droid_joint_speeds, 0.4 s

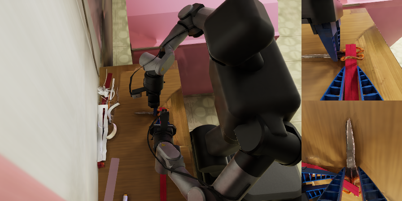R joints -21 -57 43 -109 119 -62 137, 266 -165 24, 3 35 -94, -7 -94 -35, 29. L joints -35 29 -69 -81 -72 -29 -4, 234 -112 25, -7 -86 -50, -100 8 0, 25. Camera 340 468 1214, -4 -51 -86, -100 8 0

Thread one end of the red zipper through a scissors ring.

[0.06, 0.06, -0.09, -0.01, 0.05, -0.07, -0.04, 1.00, 0.00, 0.00, 0.00, 0.00, 0.00, 0.00, 0.00, 0.79]
